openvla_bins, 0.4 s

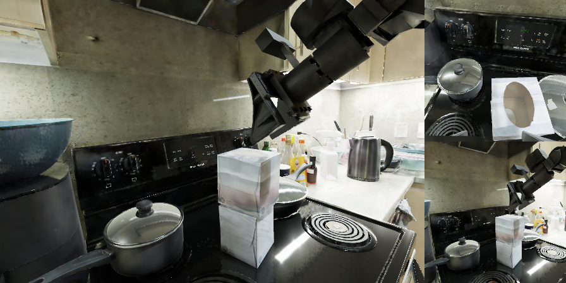R 109 -9 374, -57 47 67, 70 -15 70, 74. Camera 369, -5 -99 -15

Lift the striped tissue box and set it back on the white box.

124 126 136 129 127 130 255
